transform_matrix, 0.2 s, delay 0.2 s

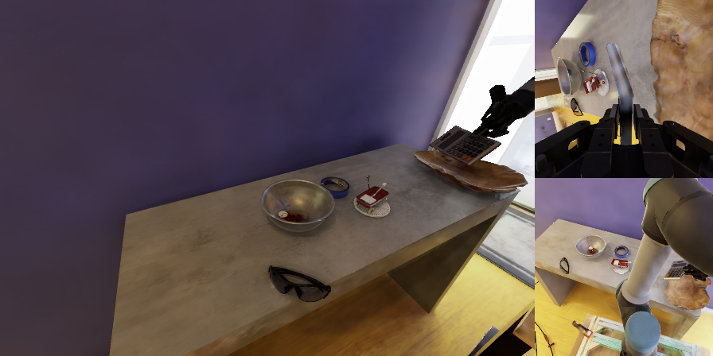R 396 -136 177, 18 75 -64, -23 -60 -77, 16. Camera 120 759 452, 75 -39 -54, -47 -88 -2
matrix: 0.957 -0.231 0.178 0.396 -0.283 -0.596 0.751 -0.136 -0.068 -0.769 -0.636 0.177; gripper: 0.016

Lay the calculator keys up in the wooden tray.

matrix: 0.975 -0.164 0.147 0.386 -0.216 -0.577 0.788 -0.219 -0.044 -0.800 -0.598 0.151; gripper: 0.000
